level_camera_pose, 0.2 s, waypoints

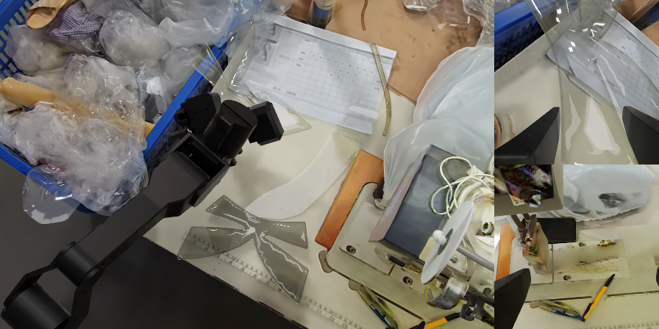R 267 845 -19, 44 64 63, 83 -2 -56, 86. L -21 991 353, 22 71 67, 89 -42 15, 39. Camera 1129, 0 96 27, 100 0 0
R567711245544564563583498444086 L495748338522571567589458515039

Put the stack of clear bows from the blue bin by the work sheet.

R567711245544563564583498444086 L506756336526571566590458509000
